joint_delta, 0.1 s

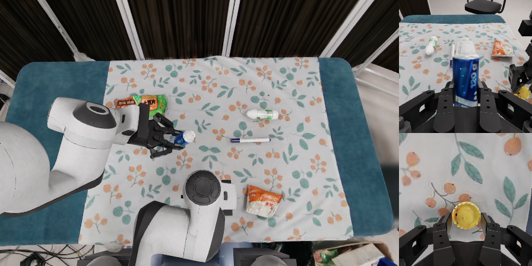R joints -30 -51 96 -165 83 129 35, 226 -44 42, 0 0 -100, -100 0 0, 44. L joints 11 -1 -21 -150 -77 124 97, 394 23 162, -1 -82 -58, -100 1 0, 28. Camera 157 -37 853, 35 0 -94, 0 -100 0

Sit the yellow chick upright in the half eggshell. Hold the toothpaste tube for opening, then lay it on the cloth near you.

R511499485496490495507500 L500500500500500500500472
